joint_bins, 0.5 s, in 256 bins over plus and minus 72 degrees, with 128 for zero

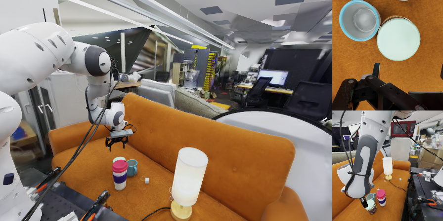R joints 9 60 6 -99 -7 154 -36, 578 159 191, -9 -1 -100, -81 59 7, 87. Camera -56 -428 799, 88 33 -34, 38 -92 7

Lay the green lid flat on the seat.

128 135 128 135 128 128 126 255
